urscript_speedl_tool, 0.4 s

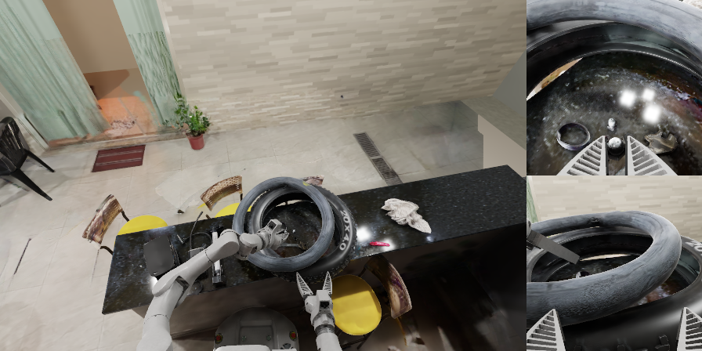R 200 1113 421, -1 35 94, 100 0 1, 119. L 93 1139 636, 51 67 53, 72 0 -69, 18. Camera 1269, -1 75 67, 100 1 0

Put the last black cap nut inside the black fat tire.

speedl(in_tool([0.000, 0.000, 0.000, 0.00, 0.00, 0.00]), a=5) # right
rq_move(3) # right
speedl(in_tool([-0.004, 0.066, 0.128, 0.13, -0.12, -0.10]), a=5) # left
rq_move(255) # left
